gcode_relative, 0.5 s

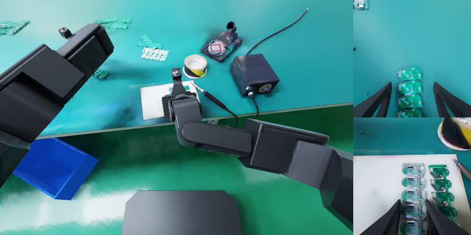R 540 26 15, 69 13 -71, 18 -98 -1, 36. L 708 369 24, 27 45 -85, 86 -52 0, 61. Base. Camera 219 26 460, 50 0 -87, 0 -100 0

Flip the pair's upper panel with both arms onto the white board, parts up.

T1 G91 G1 X1.8 Y-0.1 Z1.8 A0.2 B-0.8 C-0.5 S29.7
T2 G91 G1 X-4.0 Y-0.3 Z-6.8 A-0.6 B0.6 C0.2 S62.5
